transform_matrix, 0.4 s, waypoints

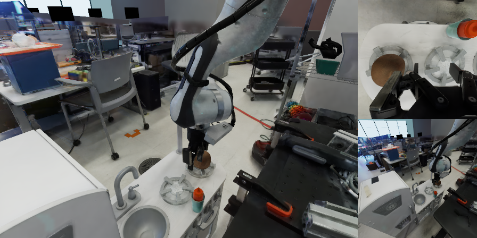R 584 -29 117, -6 9 -99, -7 99 10, 62. Camera 270 427 631, 57 -65 -49, -75 -66 0
matrix: -0.996 -0.070 -0.059 0.584 -0.075 0.993 0.093 -0.029 0.052 0.097 -0.994 0.117; gripper: 0.062

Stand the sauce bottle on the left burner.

matrix: -0.988 -0.049 -0.149 0.516 -0.049 0.999 -0.003 0.051 0.149 0.004 -0.989 0.134
